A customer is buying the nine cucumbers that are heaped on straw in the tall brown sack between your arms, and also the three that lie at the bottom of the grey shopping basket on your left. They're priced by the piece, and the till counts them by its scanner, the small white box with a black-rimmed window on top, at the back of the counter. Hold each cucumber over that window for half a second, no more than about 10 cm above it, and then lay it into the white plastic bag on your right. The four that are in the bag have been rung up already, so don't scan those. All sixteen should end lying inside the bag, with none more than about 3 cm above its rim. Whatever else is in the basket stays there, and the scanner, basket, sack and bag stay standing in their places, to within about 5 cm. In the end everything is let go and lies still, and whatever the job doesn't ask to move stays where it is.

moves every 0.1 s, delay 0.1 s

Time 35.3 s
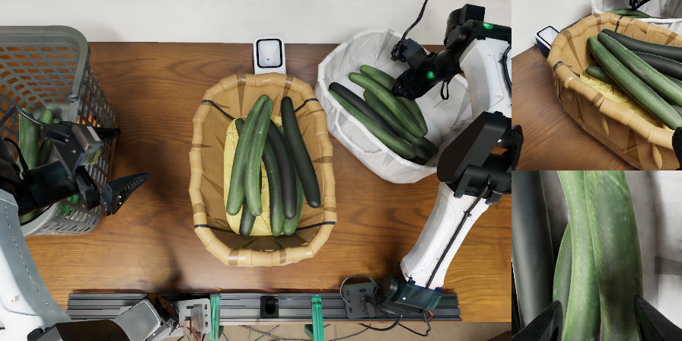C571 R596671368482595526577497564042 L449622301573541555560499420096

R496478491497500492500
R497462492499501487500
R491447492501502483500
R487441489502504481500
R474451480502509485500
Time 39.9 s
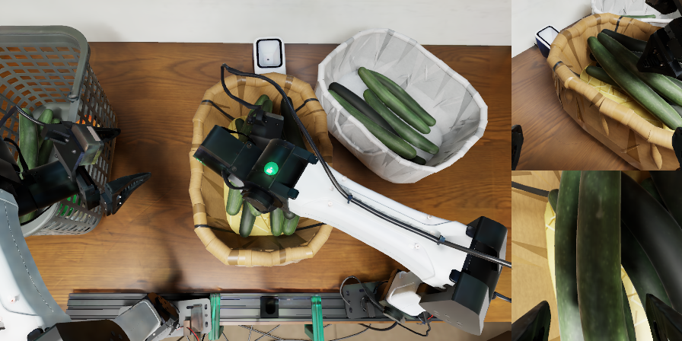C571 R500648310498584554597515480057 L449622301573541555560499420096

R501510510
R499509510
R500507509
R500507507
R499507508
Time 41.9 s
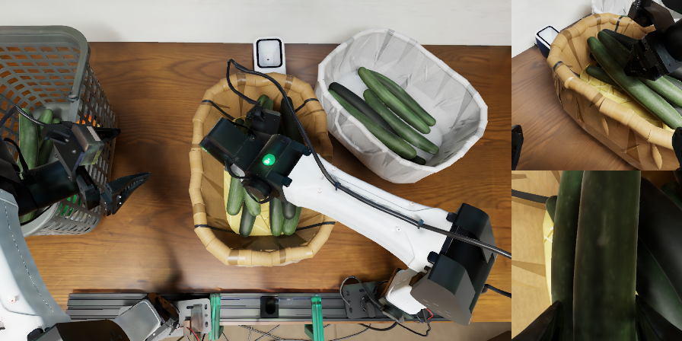C571 R499655316495584554597517481041 L449622301573541555560499420096

R503501500500501499495
R504502500500501499505
R503502500
R503501500500501499490
R503501500
R502501501
R501501501500501499467
R501501501500500499469
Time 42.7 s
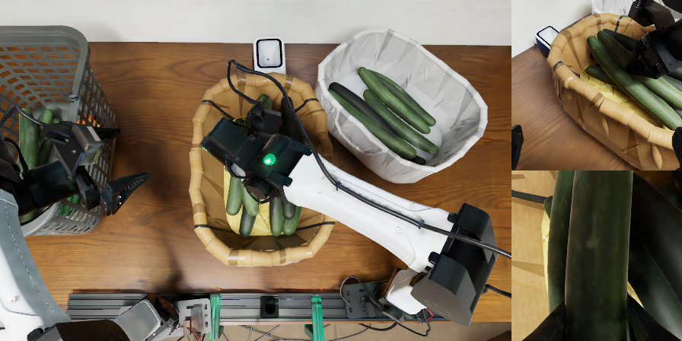C571 R500655316496584553597517481032 L449622301573541555560499420096

R501501501500500499469
R501501501500500499469
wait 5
R500491501499500500490
R501482501497500500490
R499458501495499502490
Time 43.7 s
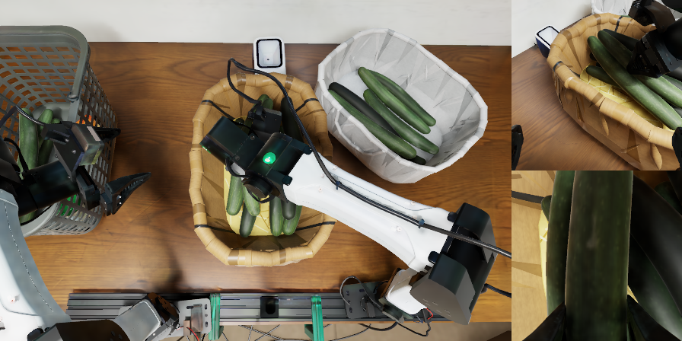C571 R502655316500586551597512480032 L449622301573541555560499420096

R492434503494498506490
R483415521501490507490
R482411536507481506490
R489439548513472498490
R494463553516466490490
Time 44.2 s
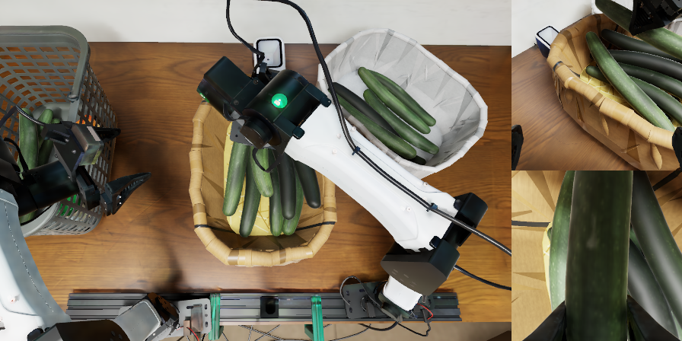C571 R505635323503589545599504484032 L449622301573541555560499420096

R496478552519463485490
R497479553522461482490
R502479550523461480490
R506480546523461477490
R505475544523461478490
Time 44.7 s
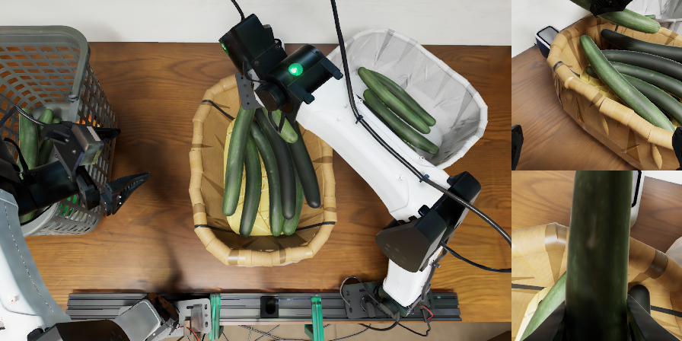C571 R506635348497578562596485524032 L449622301573541555560499420096

R503469542524460478490
R500465542524460480490
R497467542524459480490
R494471543524458480490
R491478545523457479490
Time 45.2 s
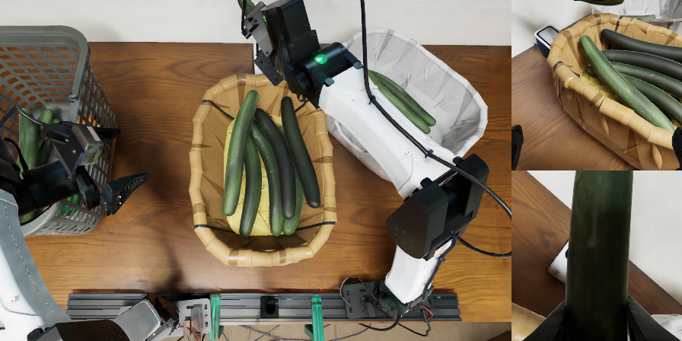C571 R512633371487561578571451550032 L449622301573541555560499420096

R487494547520458479490
R483499550519459480490
R478500546517464487490
R474497539515469493490
R471500528512477498490
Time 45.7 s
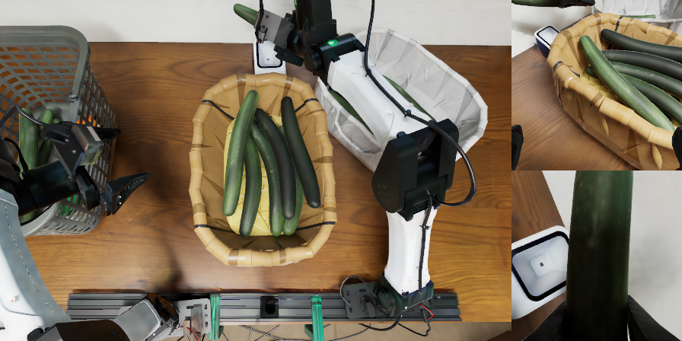C571 R517649393473559576531431565032 L449622301573541555560499420096

R469503523509483502490
R471499517507487504490
R473493516507490506490
R477479513508492507490
R478469511509493507490
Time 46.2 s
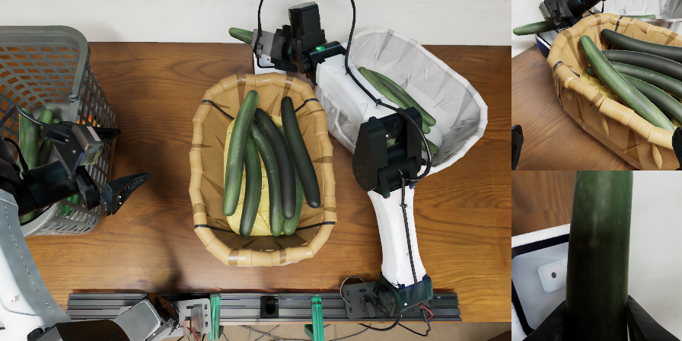C571 R515670400468565569518432571032 L449622301573541555560499420096

R479459509510493507490
R479455507510493507490
R479455505510493507490
R480457504509494507490
R480459504509494507490
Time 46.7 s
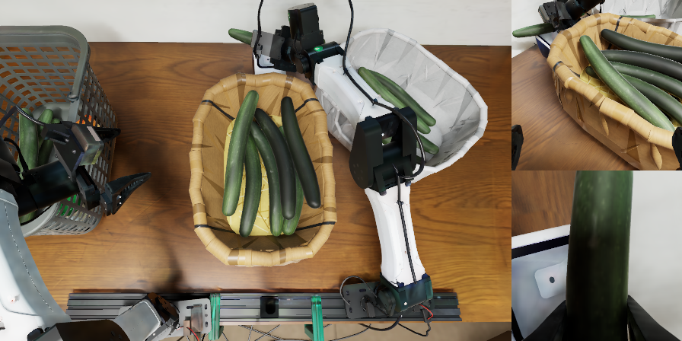C571 R514670401467564570518432571032 L449622301573541555560499420096

R480459504509494507490
R482463503508495506490
R486470501506496505490
R491478500504498503490
R494482500503499502490
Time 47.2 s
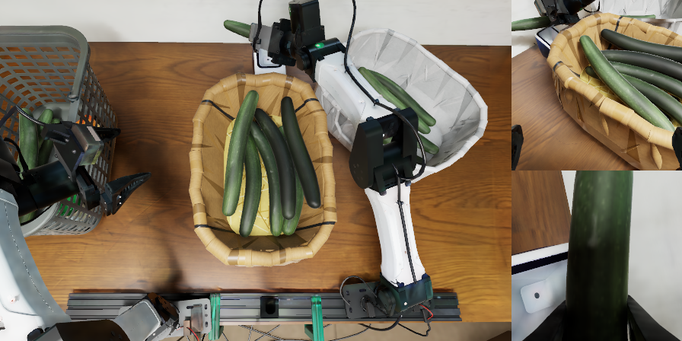C571 R511664403461559571519429568032 L449622301573541555560499420096

R498477498504500502490
R500473496504500502490
R506460490505500502490
R511450485505500502490
R524441477503503504490
